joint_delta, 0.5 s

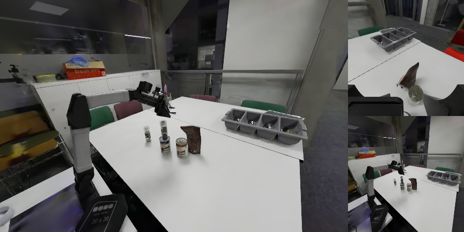R joints 2 104 99 -27 39 21, 497 -81 288, 67 -61 -42, -67 -74 1, 74. Camera 27 -586 586, 65 64 -41, 68 -73 -6

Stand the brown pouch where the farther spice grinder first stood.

R477684656471557567499
